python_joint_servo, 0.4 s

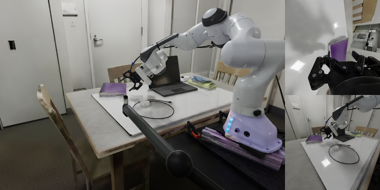R joints -35 67 52 -101 9 174 5, 735 210 67, 40 65 -64, 33 55 77, 87. Camera -405 734 494, 80 -47 -37, -50 -86 0
arm.servo_j([-0.610, 1.177, 0.912, -1.770, 0.163, 3.043, 0.080])
arm.gripper.move(0.087)

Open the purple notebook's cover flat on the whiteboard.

arm.servo_j([-0.603, 1.181, 0.908, -1.772, 0.165, 3.047, 0.080])
arm.gripper.move(0.088)
